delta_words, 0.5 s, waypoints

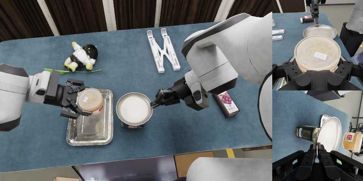R 67 685 324, -75 64 -15, -63 -77 -11, 3. L -171 660 321, 87 50 1, 1 0 -100, 80. Camera 824, -1 87 49, 100 1 0

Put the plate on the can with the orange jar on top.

R left 10 down 3 near 12 tipaway 1 tipright 1 close 3 L right 0 tipaway 0 close 40
